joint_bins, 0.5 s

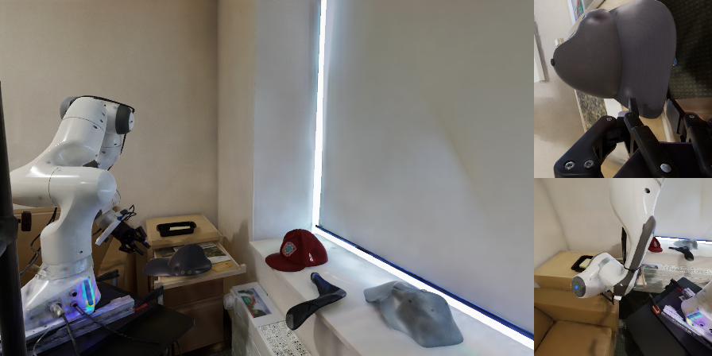R joints 34 35 14 -126 -66 118 68, 406 215 38, 38 -65 -65, -35 56 -76, 40. Camera -369 -801 521, 88 45 -12, 46 -89 2

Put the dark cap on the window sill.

128 128 128 128 128 128 128 113
